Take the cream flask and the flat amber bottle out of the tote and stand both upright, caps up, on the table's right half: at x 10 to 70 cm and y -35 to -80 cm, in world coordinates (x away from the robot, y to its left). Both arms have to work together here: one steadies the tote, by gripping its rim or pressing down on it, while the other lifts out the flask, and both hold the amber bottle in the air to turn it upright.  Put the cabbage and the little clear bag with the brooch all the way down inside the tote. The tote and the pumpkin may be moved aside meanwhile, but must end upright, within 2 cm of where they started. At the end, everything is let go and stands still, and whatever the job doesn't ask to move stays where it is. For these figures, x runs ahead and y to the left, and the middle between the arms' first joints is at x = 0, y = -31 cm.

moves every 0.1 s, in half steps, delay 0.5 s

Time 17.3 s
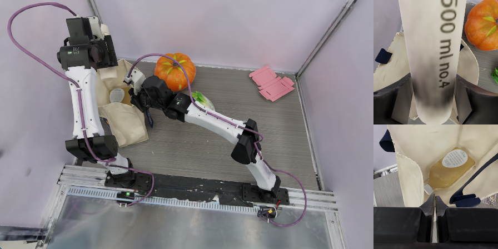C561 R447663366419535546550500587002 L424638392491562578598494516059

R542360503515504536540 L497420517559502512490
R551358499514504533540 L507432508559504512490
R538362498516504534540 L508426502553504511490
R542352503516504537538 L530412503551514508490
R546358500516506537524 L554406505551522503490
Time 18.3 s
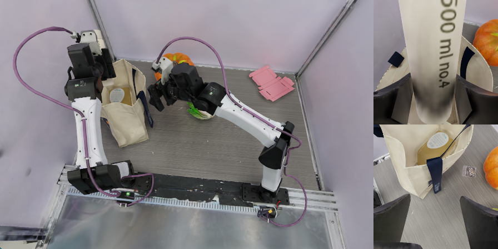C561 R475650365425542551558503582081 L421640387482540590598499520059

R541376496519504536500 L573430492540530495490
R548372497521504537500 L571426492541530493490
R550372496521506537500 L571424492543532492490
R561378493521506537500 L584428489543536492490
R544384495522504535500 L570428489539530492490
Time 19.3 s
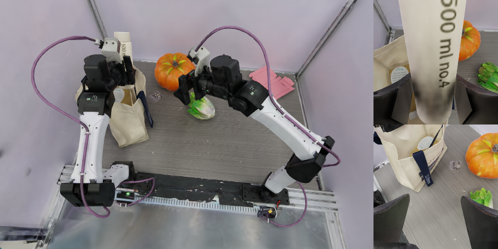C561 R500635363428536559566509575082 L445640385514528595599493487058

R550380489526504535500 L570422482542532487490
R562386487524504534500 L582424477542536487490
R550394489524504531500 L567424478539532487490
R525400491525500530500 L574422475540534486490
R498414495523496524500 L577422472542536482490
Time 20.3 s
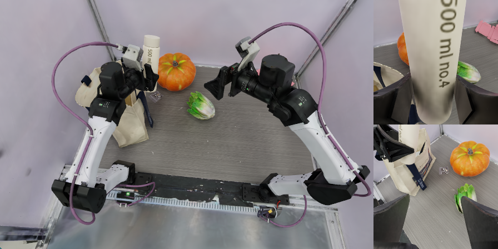C561 R524621359431523569573516567082 L469641383546516587589490455058

R490438506521498516500 L585432472538540480490
R493448505517500514500 L581434470536538481490
R494456503514500512500 L559432471533530482490
R497466501510500508500 L548428472533526482490
R500476500506500506500 L538428473533522482490
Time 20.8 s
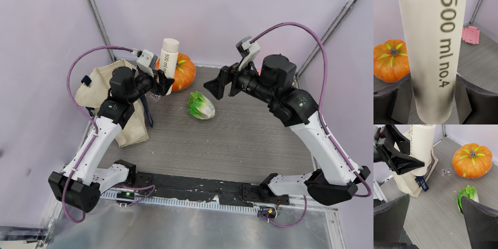C561 R523619359430520568571517568082 L485640379565507575576490435058

R501486498 L540434474531522481490
L537440475529522482490
R500506500 L530442475528518483490
R500506500 L524440477527516485490
R502506501 L521438475528516483490
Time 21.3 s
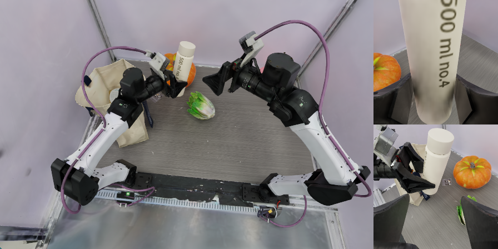C561 R522613360428511569570516570082 L497640377577501563563492423058

R502506501 L521438475526516482490
R502506501 L520440477525514484490
R500506500 L517442477524512486490
R500506500 L510444478522510485490
R502506501 L504442481522508485490
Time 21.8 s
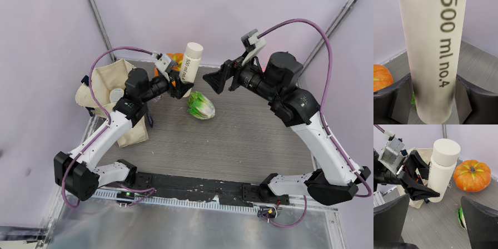C561 R522611359428509569569516570082 L503640376582497557556493418058

R502506501 L499440481522506485490
R500504500 L498442483522506485490
L498444483521506487490
L498446483521506487490
L496452486517504489490
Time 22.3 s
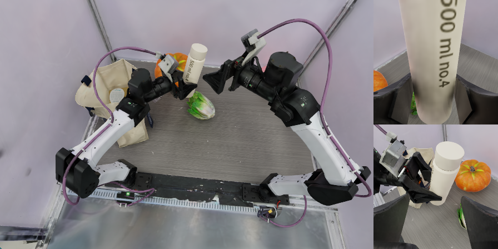C561 R522611359428509569569516570082 L506639375585495553552494415058

L495458488515502490490
L495468493511500492490
L495480497507498495490
L496496503
L499506506
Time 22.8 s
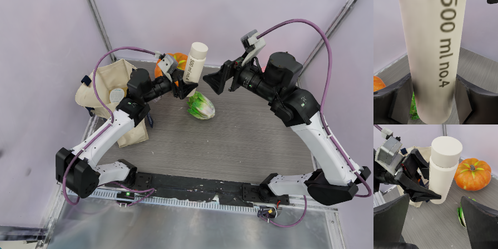C561 R522612359428510569570517570082 L507637374586491550550495414058

L501512507
L502510505
L502510505
L499510506
L499510506
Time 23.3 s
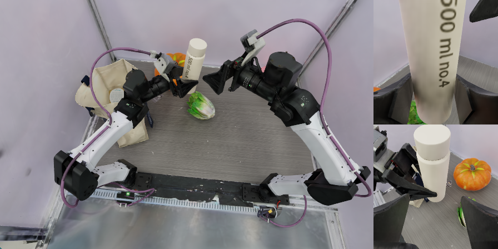C561 R522612359428510569570517570082 L507631372586483548548500412058

L499510506
L500510504
L500510504
L501510503
L501508503
L502506501
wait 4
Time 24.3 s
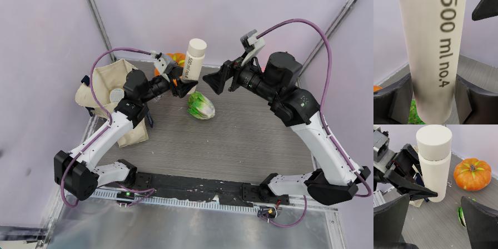C561 R522612359428510569569517570082 L506631372586484549549499413058

hold
R484504516
R466506532
R452508544
R446508552
R465500538
R472490535505502503500
R477482529506504506500
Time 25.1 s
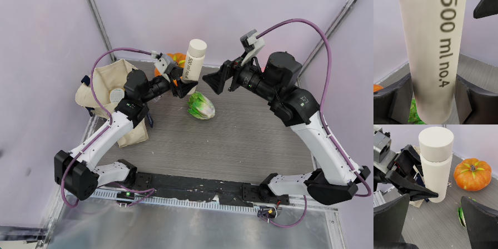C561 R521612360428510569569517570082 L507632372586484549549498413058

R475480529506502506500
R482488524505502503500
R485494523
R487492520
R488488518505504503500
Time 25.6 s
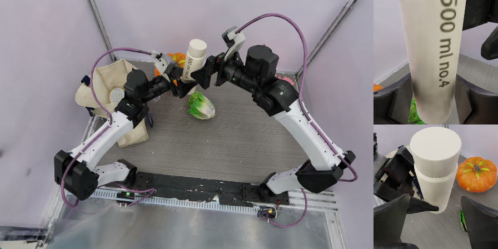C561 R512616367427514567569517571082 L507632372586484549549498413058

R488492518505504503500
R488494518
R488492521
R489490519505504503500
R494490515
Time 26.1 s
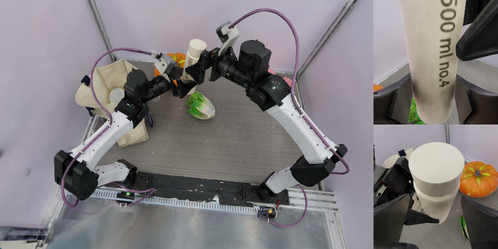C561 R508615371427513567568517571082 L507632372586484549549498413058

R497490510
R501488507
R501488507
R501488507503502502460
R502490505503502502460
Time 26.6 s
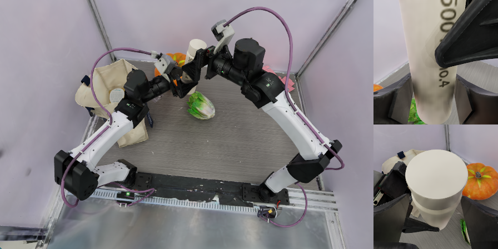C561 R506616374427513567569517571082 L507632372586484549549498413058

R502492505503502502460
R501494503503500502460
R501494503502500501460
R501494503502500501460
R501494503
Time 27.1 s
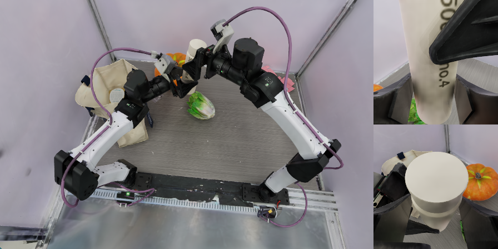C561 R505616374428512568569517570066 L507632372586484549549498413058

R501494503
R501494503
R501494503
R501494503
R501494503
R502496501
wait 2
L501502498499502502524
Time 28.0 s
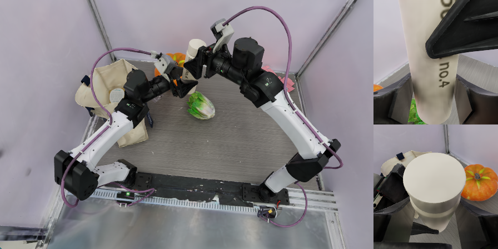C561 R505616374428512568569516570059 L506632372586484549550499413059

L501502498499502502524
L500502500499502502523
R501494498 L500504500
R502490497 L499504502
R503490495 L499504502
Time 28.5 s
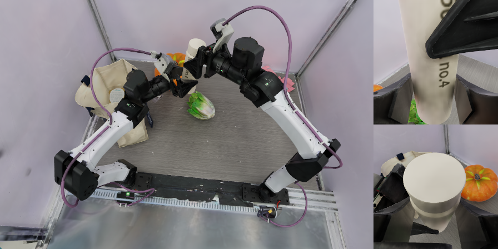C561 R505615375428512568569516571059 L506632373585484549550499413059

R503490495 L498504503
R502490497 L501504503
R504490497 L501504503
R525486509 L501504503
R546482521
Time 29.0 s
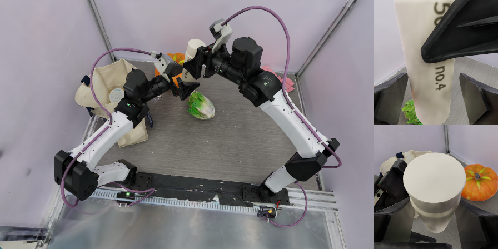C561 R505616375428513568569516571059 L507631372586483548549499413081

R565478532 L492502498
R572474531 L484502491
R571494517500502500490 L479502488
R571516503499504497490 L476502486
R573536497497508494490 L476504482
R555536492498506495490 L483512486
R556532499501508494490 L483522493495496502500
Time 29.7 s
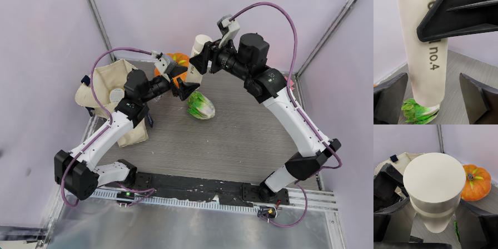C561 R512615381430512571572517568059 L507632372586485548549498413081

R560538508501512494490 L481530501489494503500
R573548513499516493490 L478534506487490507500
R560540511499514493490 L480534507488490505500
R561538509502514492490 L475532509487488507500
R563538510504516493490 L467530514485484506500
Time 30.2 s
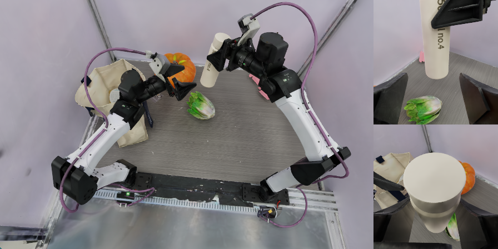C561 R527617385437513576577518561059 L503629370586482548549501413081

R574548511504518493490 L458530518484480507500
R563540510502516492490 L464524515487480507500
R564540513504516493490 L460520514486478508500
R564542513505518491490 L453516515486476508500
R574552511503520490490 L442514518485472510500
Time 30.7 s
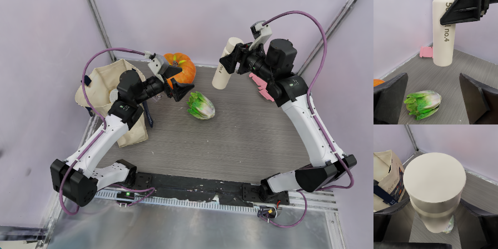C561 R539624387445516582584517552059 L501632371585487551551498414081

R561544509502516492490 L449510513489474508500
R565542511505520491490 L450512511486474508476
R566544509505520491490 L449514509483474509476
R575552510503522490490 L440516513483470511483
R562542507502518492490 L448512508486474508500
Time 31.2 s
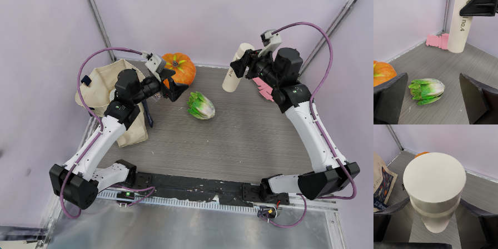C561 R552631390455517588589516542059 L495637374580497560560492420081

R568542510503520490490 L447514505485474510500
R569546508503520490490 L445516504485474510500
R576556508503522490490 L440514505483472511500
R563548505503518490490 L450512504487476511500
R567546507503520490490 L451512502485476510500
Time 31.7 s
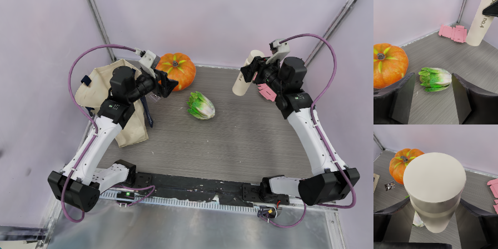C561 R565639392468518593594513530059 L487639376571507570571489430058

R567544507505520491490 L448516503484474512500
R574550507505522491490 L440518505482470513500
R563544505503518490490 L449516506485474510500
R565546506503520490490 L450520507484474512500
R567544507503520490490 L449524506482474513500
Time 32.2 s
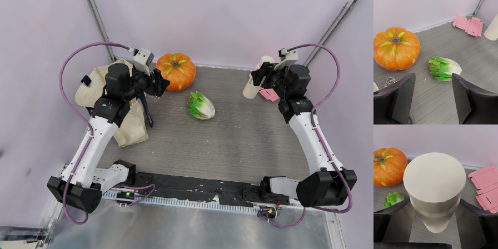C561 R578648394482519596598511517059 L479641377560518578580487441058

R575556510503522490490 L441522508481472514500
R562554507500518491490 L448518508484476512500
R568560510499520490490 L447518505484476512500
R567566512499520490490 L447520505482474513500
R576576512499522490490 L440518505482472513500
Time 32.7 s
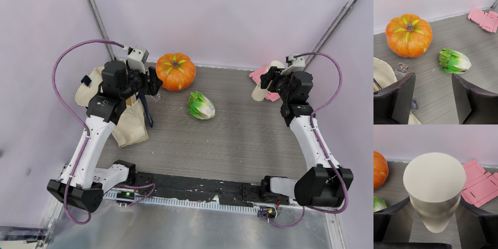C561 R590655396494518598600509504059 L471642377548529583588487453058

R564570508496518491490 L449516506484476512500
R570566507496520491490 L446520502484474512500
R568560506498520492490 L444520501483474514500
R577564506500522491490 L436518503483472514500
R560564504497516494490 L445514504486476513500
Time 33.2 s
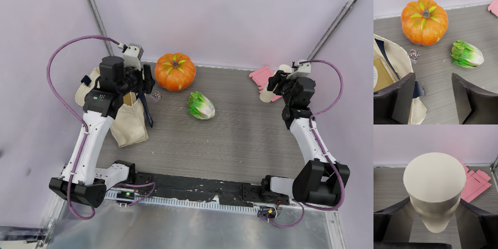C561 R603661397507515599600506492059 L463644378535540585594489467058

R568568501495518493490 L443516500484474512500
R569564499496518491490 L439518498482472513500
R576564499498520492490 L432518499481470514500
R564580497497518494490 L415522501477464517500
R551590494497514494490 L406528500471460518500
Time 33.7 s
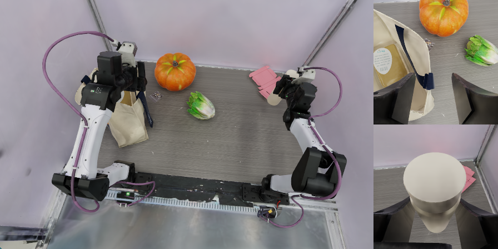C561 R616670399520515597598504480059 L454646379520550584598492481058

R526586494497508494490 L398530503468456521500
R510574494497504494490 L401530502468456521500
R503550495498502495490 L424526497474466518500
R501536494499500493490 L433522493478470515500
R500532496499500493490 L443516491482474513500
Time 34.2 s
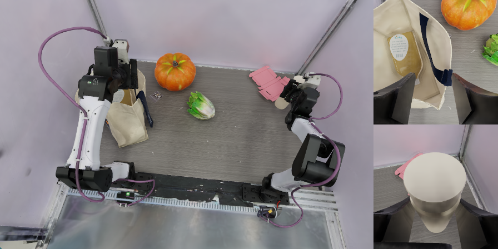C561 R629680399531515594595503468059 L444649380503560580600498497058

R499538493497500494490 L446510495484474512500
R499544490495500497490 L451512498485476510500
R497544489493500496490 L457514495488480509500
R497538489493500496490 L467510493492482507500
R497540489493500496490 L477506492495486504500
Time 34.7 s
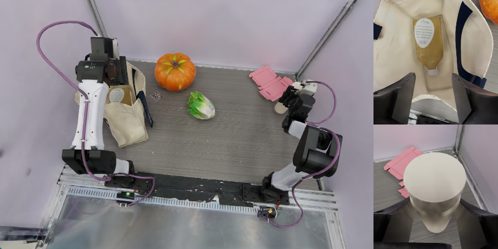C561 R632689400534514593594502466059 L430653382482572567598509517058

R497544489492500498490 L483502493498490503500
R498550487492500498490 L487500495499490502500
R498556487490500497490 L487502495499492502500
R496550486492500498490 L487500495499492502500
R498540487492500498490 L490502497499492502500
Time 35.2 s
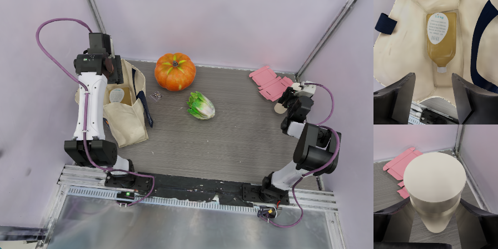C561 R632690400534512593594502466059 L424654382473575560596515524058

R497532489492500498490 L494502499
R497528489493500496490
R497528489493500496490
R497528489492500498490
R497528489492500498490
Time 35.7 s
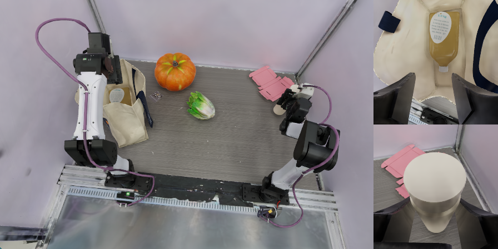C561 R632694400534513593594502466059 L422654382471576559595516526058

R498522492494500499490
R498514495
R499512497
R499512497
R499512497
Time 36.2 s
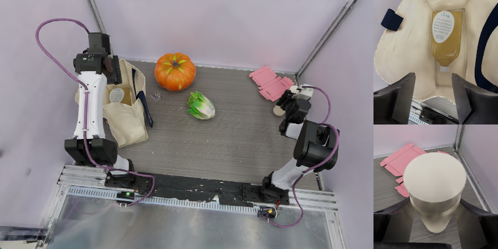C561 R632695399534513593594501466059 L422655382469576558594517529058

R499512497
R499512497
R499512497
R499512497
R499512497
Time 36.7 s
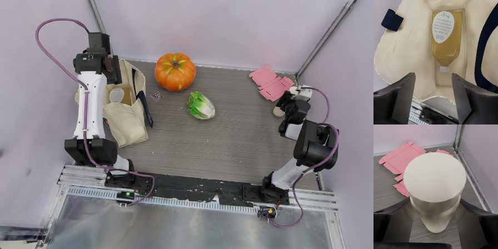C561 R632696399534513593594500466059 L422655382469576558594517529058

R499512497
R499512497
R499512497
R499512497
R499512497
R499510497
R499510497
R499510497
R499510497
R499510497496500503529 L499530506490500497500
R499510497496500503529 L498560512483500493500
R499510497496500503528 L497588517474500490500
R499494502 L497586514475500491500
R495474493507500499500 L498594512474500490500
R489468483508500498500 L499594511475500488500
R487464470508500498500 L499602513473498487500
R487458474511498497500 L498590512476498489500
R487450474513498498500 L502592505476498489500
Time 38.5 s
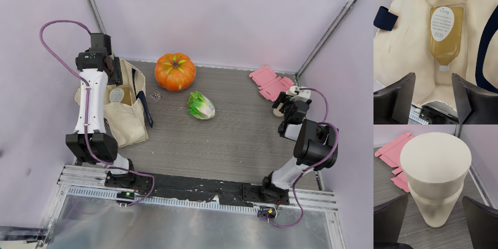C561 R632700398534518592594500465087 L421660383471580552595517528058

R486456472511498497500 L504592497477498487500
R483460465508498498500 L503600490473498487500
R477456460508496498500 L504608480469496485500
R470452456508496498500 L507610467468494484500
R467454456508494498500 L509600459469494485500
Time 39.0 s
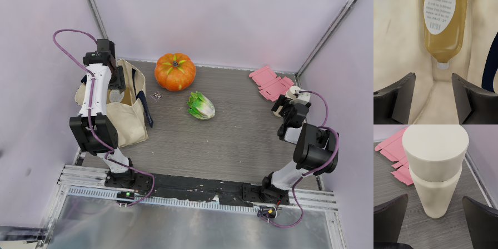C561 R630700393534519592594499465087 L421676385475589537595516525058

R448450466508486498500 L509588455470492483500
R433448476507480499500 L509582455469492482500
R417446481504474500500 L508582452468490480500
R433458485503478499500 L508566456472492484500
R433462485502476501500 L515558449475492484500
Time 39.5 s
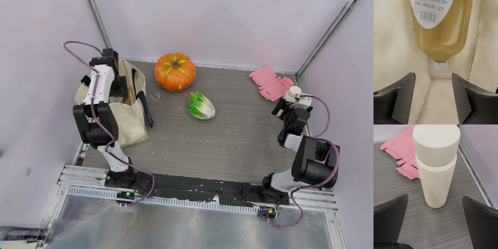C561 R627696385534518592594499465087 L421692383480596520596515524058

R428466485499474502500 L521550441475494484500
R415458485499470502500 L525552431473494483500
R424454488502474501500 L521546438474494485500
R426444489504472500500 L517534452481494489500
R428438490504472500500 L512522466486494492500
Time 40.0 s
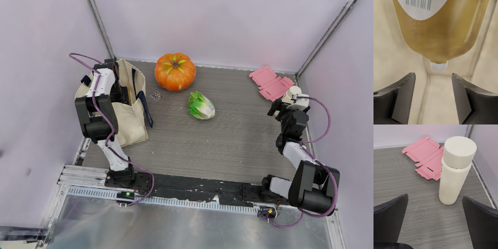C561 R616687380526513596597499474087 L421704378487599505596511525058

R417422488507468499500 L509516471488494493500
R429420492509472500500 L508514473490496494500
R431418489509472500500 L507514474490496494500
R430422486506472501500 L507514474491496495500
R418418482506466501500 L505512478491496495500
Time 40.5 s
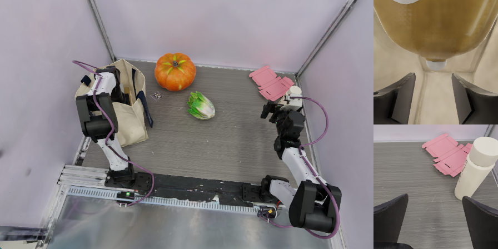C561 R603684377513517598599499487087 L423710372492600496596508525058

R431422484508470502500 L504508484493498496500
R433418481508470502500 L502502492
R430422477506470501500 L501500494
R419412473506464501500 L501500494
R431416475508470502500 L501500494
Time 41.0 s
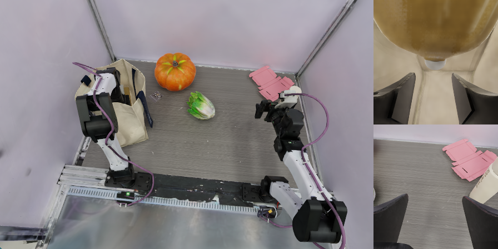C561 R591676374498517599600499503087 L424711370494600493596507526058

R435416473508470502500 L500500496
R432420469506468501500
R423412466504464500500
R436418471506468501500
R435420468505468503500
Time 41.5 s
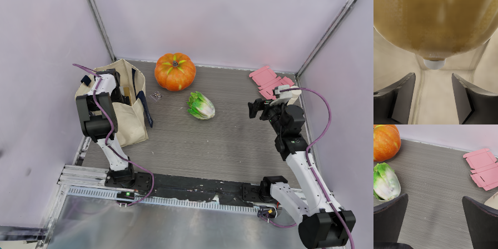C561 R578666371481517597598499520087 L424712369495600492596507527058

R436428467503468502500
R423422462503464504500
R436424467505468503500
R436424467505468503500
R435428464503468504500
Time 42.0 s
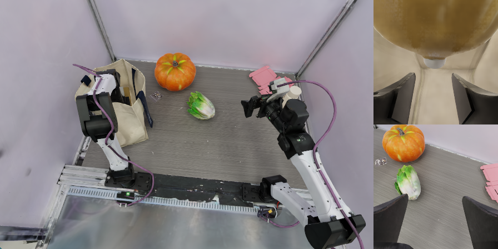C561 R567655367465516592594499535087 L424712368496599491596507527058

R426422461503466504500
R436428462504470505500
R446434465506474506500
R454442468506478506500
R457444469506480506500
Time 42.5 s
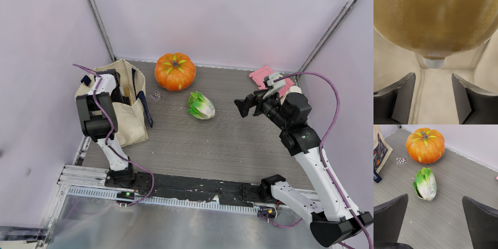C561 R556646362450517585586500550087 L424712368496599491596507527058

R461442471506480506500
R470446476506484506500
R475448479506486506500
R477454480506486506500
R477454480508488507500
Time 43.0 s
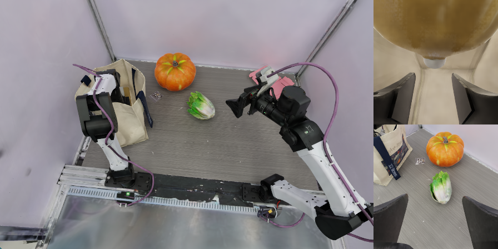C561 R545639358438519576578500563087 L424712368496599491596507527058

R478452481508488507500
R477450480508488507500
R484452484508490507500
R489456487508492507500
R493460487508494507500
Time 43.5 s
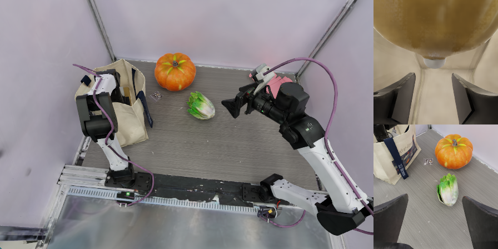C561 R541636355434519572574500568087 L424712368496599491596507527058

R495462488508494507500
R494460490510494508500
R494460490510494508500
R494462490510494508500
R495470493506496506500
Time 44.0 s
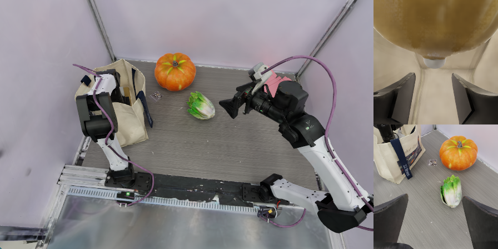C561 R538634354431520570571501570087 L424712368496599491596507527058

R496482495504496505500
R497488496
R498496499
hold
hold
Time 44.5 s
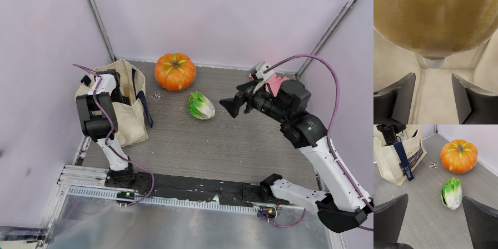C561 R538631353430517569570500571087 L424712368496599491596507527058

hold
hold
R502504501
R502504501
R502506501
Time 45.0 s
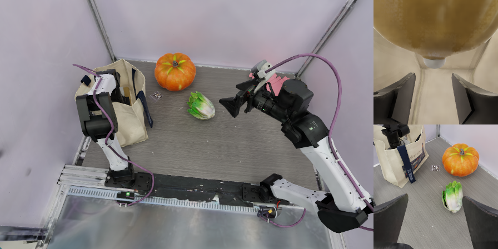C561 R537629353428515568569500572087 L424712368496599491596507527058

R501506503
R501506503
R502506501
R501506503
R501506503
R501506503
R502506501
R502506501
R500506500 L501514498
R500506500 L501530498497500501500
R500504500 L501530498
L501536498
L502534501
L502534501500500500500
L501528503
